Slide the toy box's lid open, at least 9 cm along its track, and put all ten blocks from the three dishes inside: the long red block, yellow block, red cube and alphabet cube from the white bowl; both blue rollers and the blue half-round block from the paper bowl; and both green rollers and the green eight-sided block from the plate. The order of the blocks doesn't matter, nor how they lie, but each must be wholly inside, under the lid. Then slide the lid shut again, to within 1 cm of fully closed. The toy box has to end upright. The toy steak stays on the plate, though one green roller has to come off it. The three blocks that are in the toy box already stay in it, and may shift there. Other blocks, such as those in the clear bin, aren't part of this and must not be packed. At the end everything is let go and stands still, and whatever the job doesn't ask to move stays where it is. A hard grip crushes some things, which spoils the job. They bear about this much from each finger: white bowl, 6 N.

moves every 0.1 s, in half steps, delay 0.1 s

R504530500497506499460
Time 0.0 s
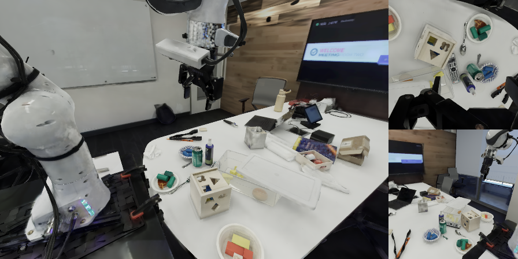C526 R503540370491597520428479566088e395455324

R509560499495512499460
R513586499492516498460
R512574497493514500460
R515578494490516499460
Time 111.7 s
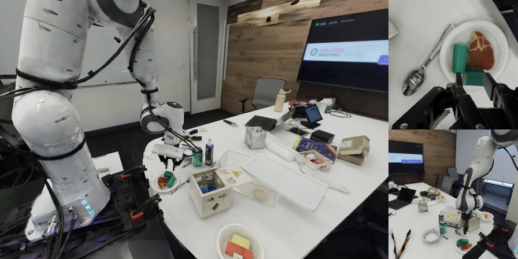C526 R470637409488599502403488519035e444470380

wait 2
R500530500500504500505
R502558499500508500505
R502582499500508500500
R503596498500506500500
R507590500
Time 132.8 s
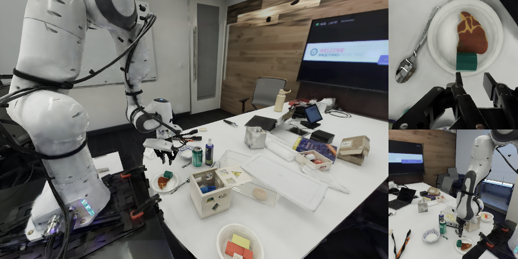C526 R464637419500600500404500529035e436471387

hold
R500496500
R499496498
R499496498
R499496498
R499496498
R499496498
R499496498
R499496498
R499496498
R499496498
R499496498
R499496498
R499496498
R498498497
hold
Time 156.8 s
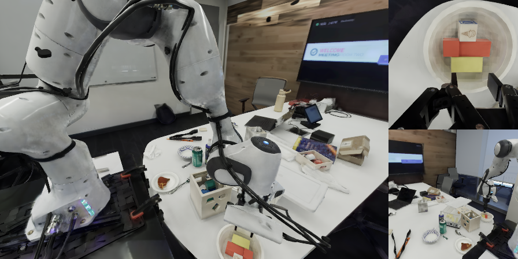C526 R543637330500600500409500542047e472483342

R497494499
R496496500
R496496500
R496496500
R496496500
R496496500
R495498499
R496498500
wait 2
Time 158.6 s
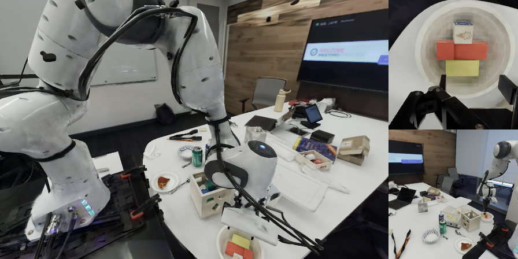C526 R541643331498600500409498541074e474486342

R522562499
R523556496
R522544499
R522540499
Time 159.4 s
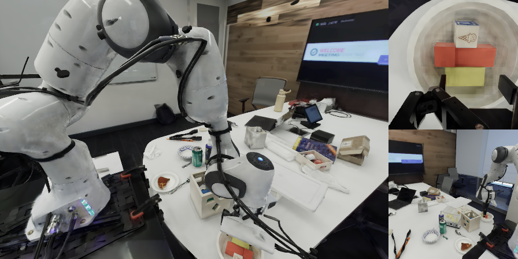C526 R541651331498600500409498541074e478492342

R518542499
R518536499
R520530498
R520526498
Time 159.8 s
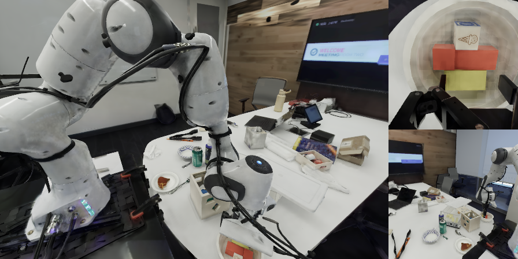C526 R541653331498600500409498541074e479494342

R520522498
R518522499
R518522499
R516520500
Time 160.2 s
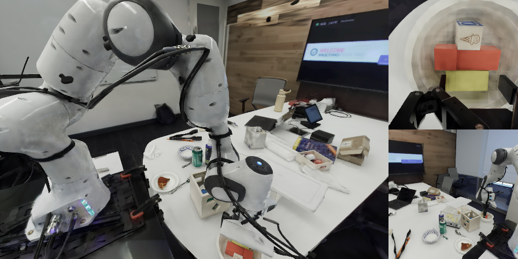C526 R542654331499600500409499541074e480495341

R511516498
R507510500
hold
hold
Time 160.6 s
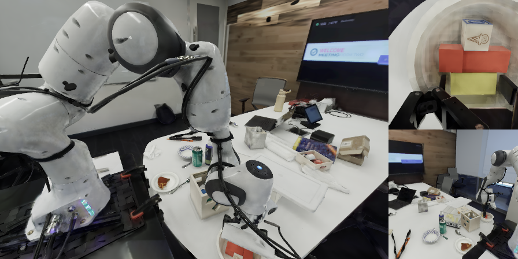C526 R543657331500600500409500541074e481497340

R498494501
R497494499
R497494499
R497494499
R497494499
R497494499
R497494499
R497494499
R497494499
R496494500
R496496500
R496496500
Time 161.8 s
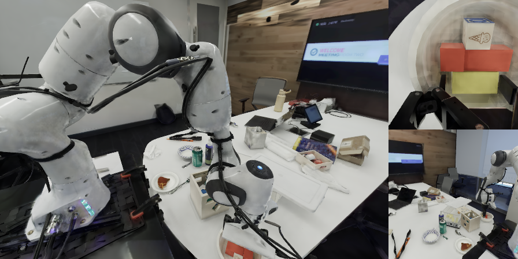C526 R544656331500600500409500541074e481497340

R496498500
R496500500
R496500500
hold
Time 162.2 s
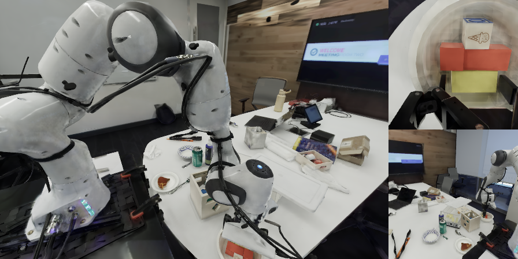C526 R543656331500600500409500541074e481497340

hold
hold
hold
R500500500498500501460
R500500500498500501460
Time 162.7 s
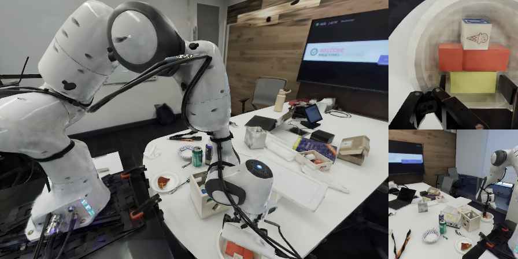C526 R543656331500600500409500541070e481497341

R500500500498500501460
R500500500498500501460
R500500500498500501460
R500500500498500501460
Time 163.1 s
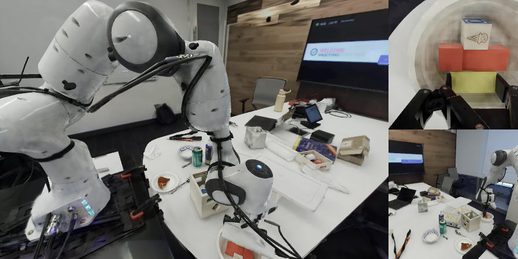C526 R543656331500600500409500541060e481497341

hold
hold
hold
hold
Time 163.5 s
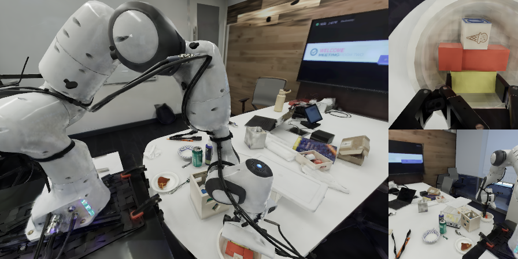C526 R543656331499600500408500540060e481496341

R498454501500504500490
R498406504500506500490
R493364511500510500490
R483336519502512499490
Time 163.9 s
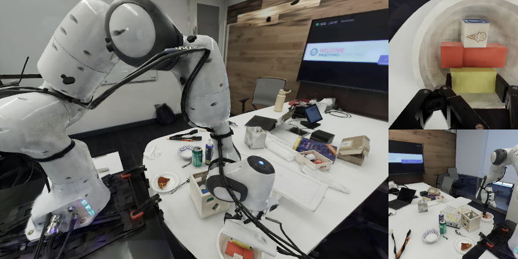C526 R544649331499600499409499542060e477491343

R467332538502514499490
R449342551500514500490
R435376563500526500490
R430406571500534500490
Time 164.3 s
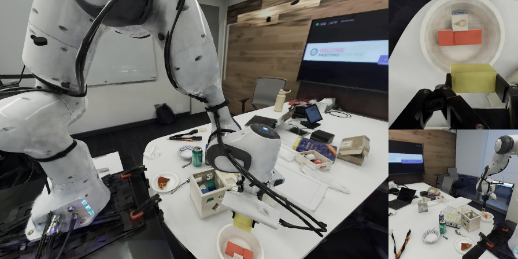C526 R541626338499600501413499550060e465476346

R428440574498542501490
R429464573498544501490
R441478558497536499490
R445488557499536498490
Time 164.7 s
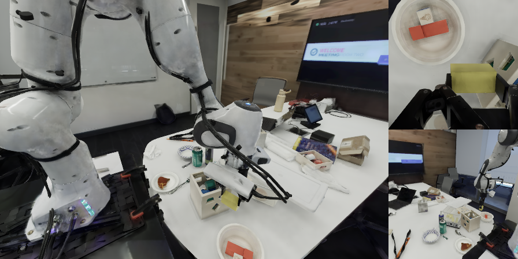C526 R531618350498600501425498566060e455467351

R449492560498536497490
R454496559499536494490
R453498567499536494490
R453498571499538494490
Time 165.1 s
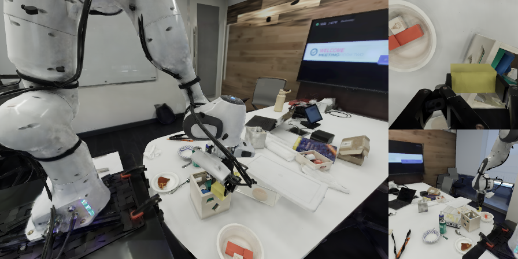C526 R523618360497600501438497578060e450465355

R458496566499536494490
R472496547500526493490
R478494538500522493490
R483496531500522493490
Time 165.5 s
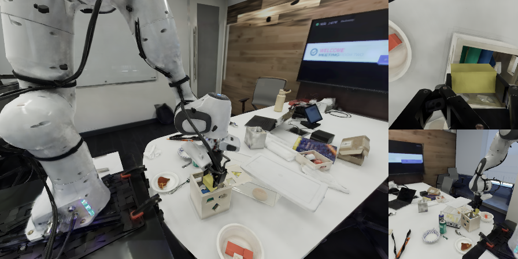C526 R516618369497600500450498586060e447463358

R486496527501520495490
R488496528501518495490
R492496523500514493490
R497496518500512493490
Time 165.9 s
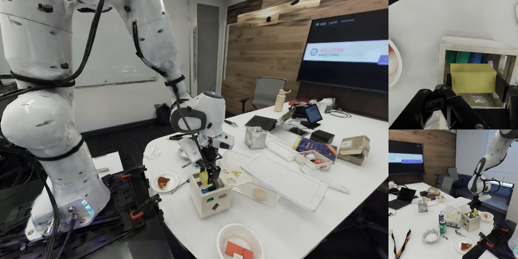C526 R513618374496600500458498591060e445463359

R497496515500510493490
R499496514500510493490
R499496514501510495490
R501496513501508495490
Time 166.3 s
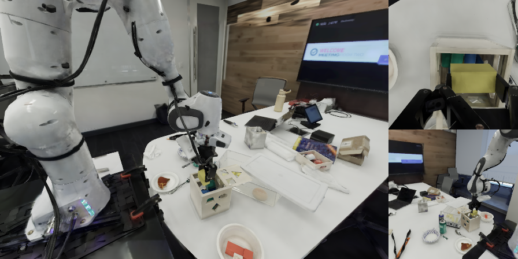C526 R511619376497600500462499592060e444462360

R503496510501506495490
R506496506500504493490
R508496502500502493490
R509496499500502493490
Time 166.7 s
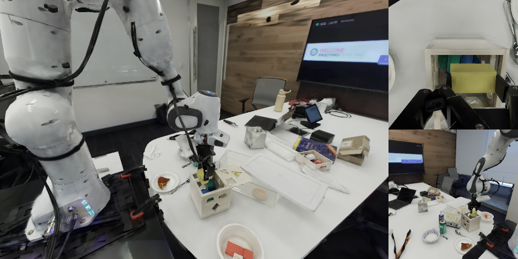C526 R510619377497600500464499593060e444462361

R509496499501502495490
R511496498501502495490
R509496499
R506496499
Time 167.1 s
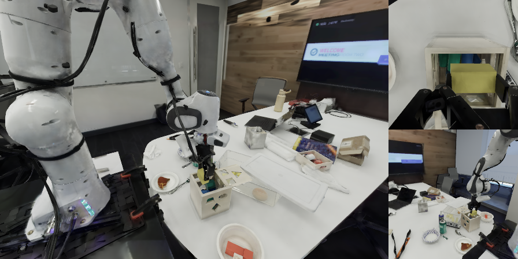C526 R511618377498600500464499593060e443462361

hold
hold
hold
hold
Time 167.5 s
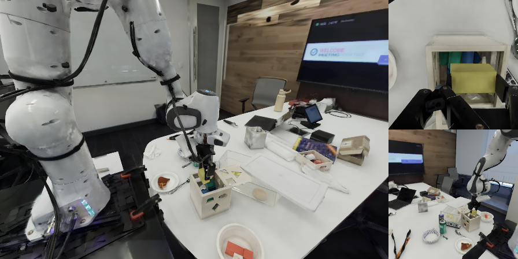C526 R511618377499600501465499593060e444462361

hold
R501532502
R501558502
R502564503
R500578500
R502578499498494501490
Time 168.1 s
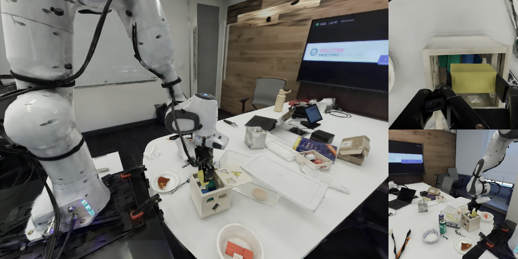C526 R510623377500600501467499594060e447464362

R504572500498494501490
R505564501500494500490
R506556503501494502490
R508542507501494502490
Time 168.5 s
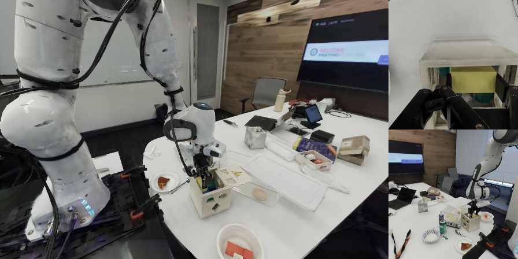C526 R509630376500600501466499594060e452468365

R508538507
R508534507
R507534508
R506536506
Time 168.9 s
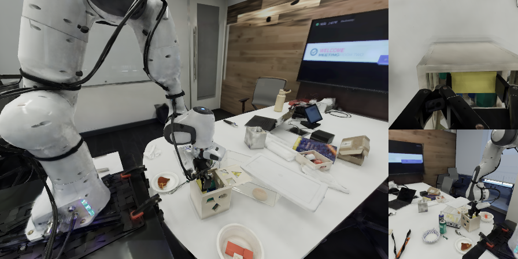C526 R509633376500600501466499594060e455470365

R505538504
R505540504
R506534506
R507530508
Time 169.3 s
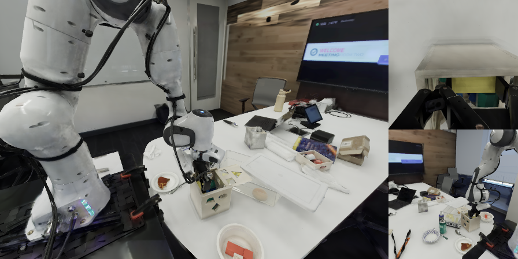C526 R508635376500600500466500594060e456472365

R508524509
R508520509
R507518508
R507518508
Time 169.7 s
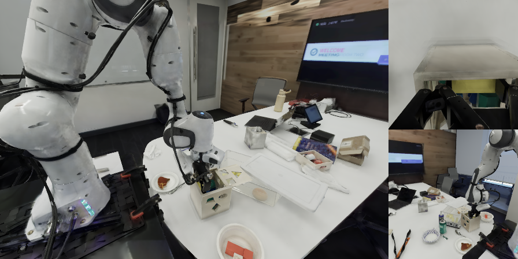C526 R508636376500600500466499594060e458473366

R506518506
R505514504
R504508502
hold
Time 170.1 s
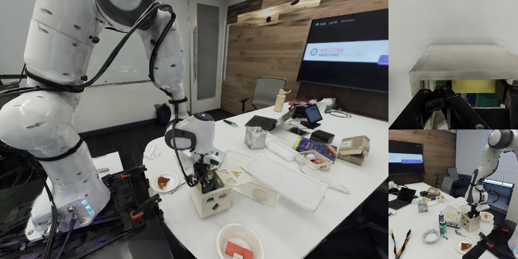C526 R509639377499600501464499593060e459474366

hold
R500496500
R497496499
R497496499
R497496499
R497496499
R497496499
R497496499
R497496499
R497496499
R497496499
R497496499
R497496499
R497496499
R497496499
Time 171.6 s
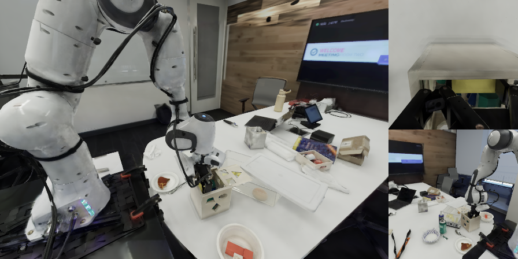C526 R509639377499600501464499593060e460475366

hold
hold
hold
hold
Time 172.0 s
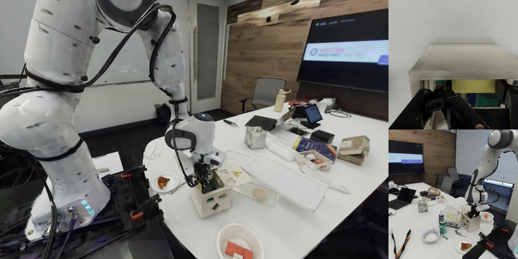C526 R509638377499600501464499593060e459474366

hold
R500502500500500500514
R500502500500500500507
R500502500500500500507
hold
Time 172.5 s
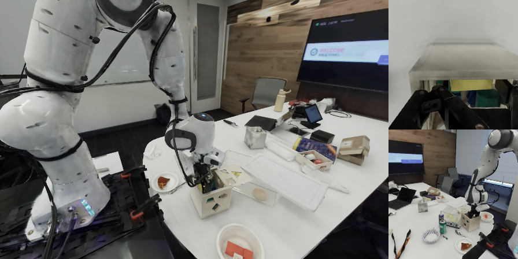C526 R509638377499600501464499593067e459474366

hold
hold
hold
hold
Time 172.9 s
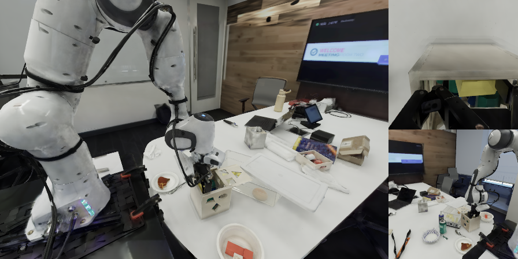C526 R509638377499600501464499593067e459474366

hold
hold
R499458498
R497414499
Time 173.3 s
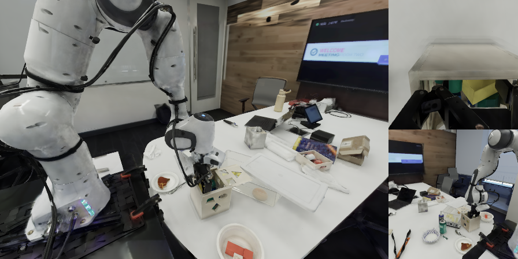C526 R509638377499600501464499593067e457473365

R499384487500498500500
R499366478499496503500
R504388456499484503500
R510420434499472503500
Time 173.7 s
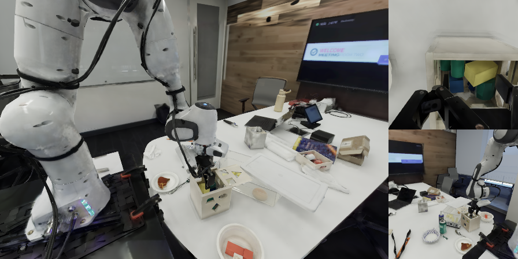C526 R512623374501600501461499592067e450466362

R507456440498474504500
R512482428498468504500
R522494422496464505500
R524498426496466505500
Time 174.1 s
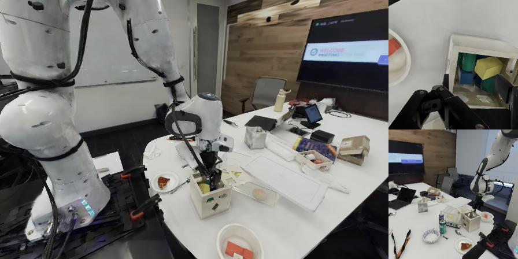C526 R514618365502600502449499586067e445462356

R533500421496464505500
R540502417498462504500
R538504427498464504500
R541514423496464505500
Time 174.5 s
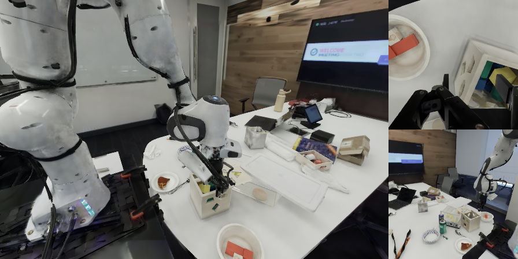C526 R519617353502600502435500576067e447462352

R544524424496462505500
R539526436496466505500
R541536432497470506500
R542544429497474506500
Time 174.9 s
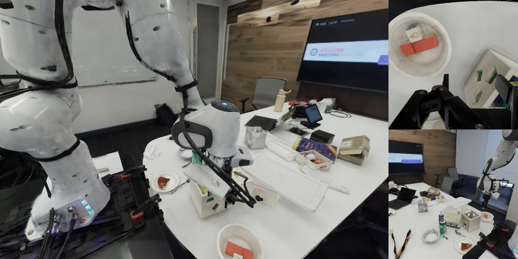C526 R523619342502600501424501565067e451465348

R545548425497476506500
R545556423499476505500
R546562424499476505500
R545562430499478505500
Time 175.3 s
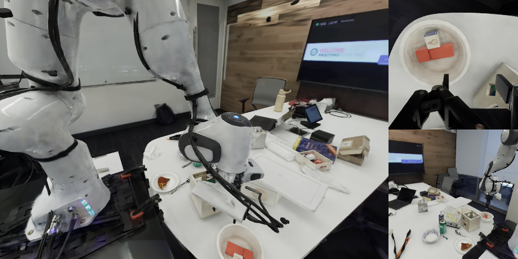C526 R528624331501600501418501557067e458469344

R537552448498484504500
R536548458499486503500
R534542466499488503500
R532536468498488501500
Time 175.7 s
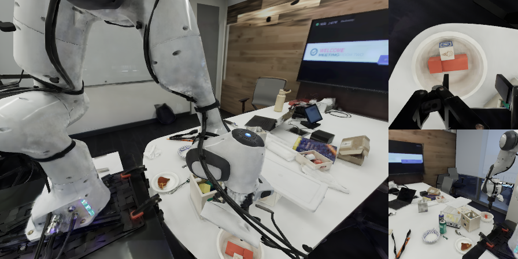C526 R531630324500600501414500551067e464474340

R529534470498490501500
R525530472498490501500
R524528477498492501500
R520526479498492501500
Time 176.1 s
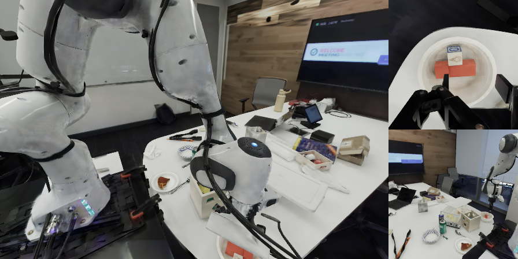C526 R533633320500600501412500548067e467477338

R521524481498492501500
R518524480498492501500
R518522480498492501500
R516520484498494501500
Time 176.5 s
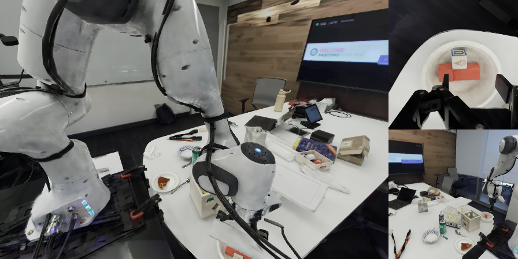C526 R534635318500600501411500546067e468478337

R515516489
R512514493
R511512496
R511512496
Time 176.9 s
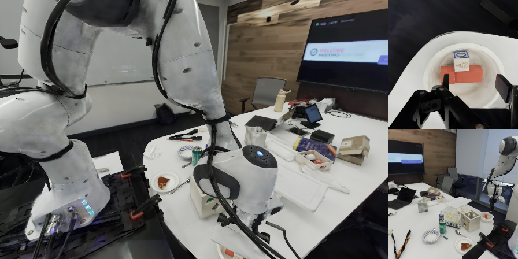C526 R535636317500600501411500546067e469479336

R510512494
R510510494
R506508494
R502504496
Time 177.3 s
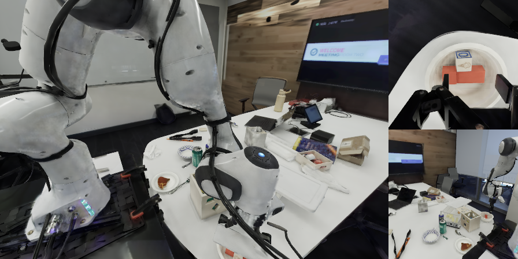C526 R536637317500600500410500544067e470480336

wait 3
R498496501
R498496501
R498496501
R498496501
R498496501
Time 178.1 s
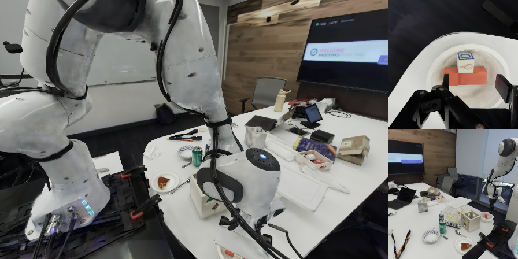C526 R536637316500600500410500544067e470481336

R498496501
R498496501
R498496501
R498496501
R498496501
R498496501
hold
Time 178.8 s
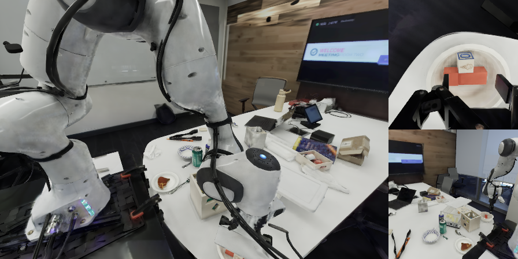C526 R536637316500600500410500544067e470481336

hold
hold
hold
hold
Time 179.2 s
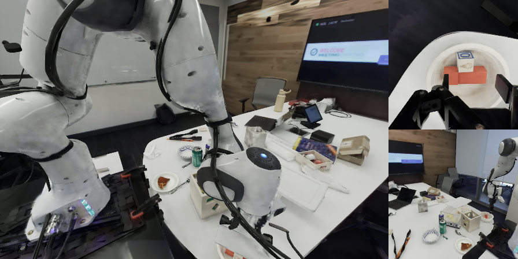C526 R537637317500600500410500544067e470481336

hold
R502532499498492501476
R506556499498486501476
R508560498500484500480
R512572497499486498490
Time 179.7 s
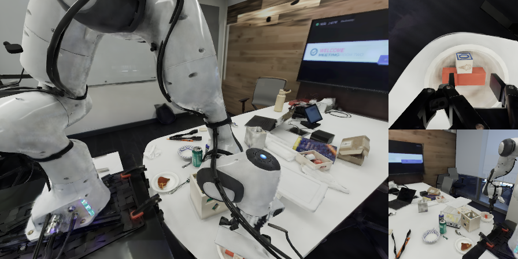C526 R535639317498600500409498542043e471482336

R517574497501488497500
R519566496500490496500
R519560496501492495500
R516554495501494495500
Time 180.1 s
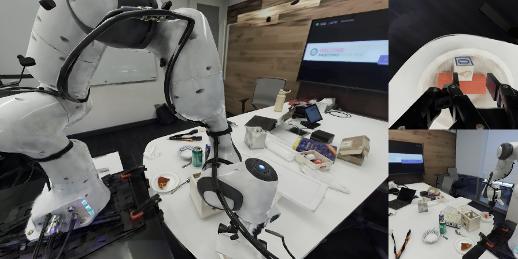C526 R535646317497600499408498539043e475487335

R516548495501494495500
R514544496501496495500
R515540498501496495500
R516538500501496495500
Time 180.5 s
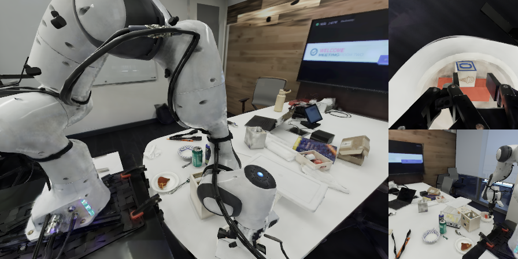C526 R535650316497600500408498539043e477490334

R514538501501496495500
R513538499501496495500
R513534499501496495500
R514530496501496495500
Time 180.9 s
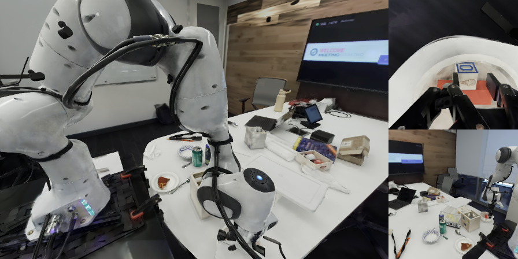C526 R535653317497600500408498539043e478492334

R515524498501496495500
R515520498501496495500
R513520499501496495500
R513520499501496495500
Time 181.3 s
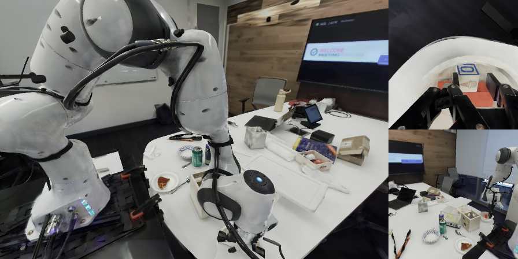C526 R535653317498600500408498538043e478493333

R511518498
R506514499
R504508500
hold
